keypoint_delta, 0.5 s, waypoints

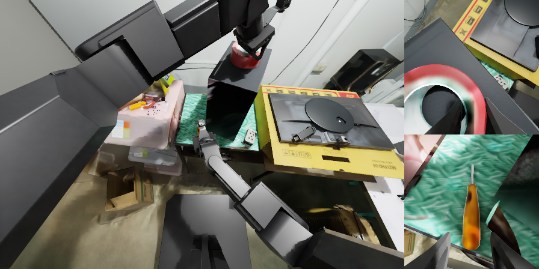R 2 565 297, -16 71 68, 97 -1 24, 46. L 180 240 437, 49 84 24, 43 0 -90, 26. Base. Camera 626, 0 87 49, 100 -1 0

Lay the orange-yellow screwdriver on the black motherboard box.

R499500500496500499505500501 L493501502487501523509502477 B500500499
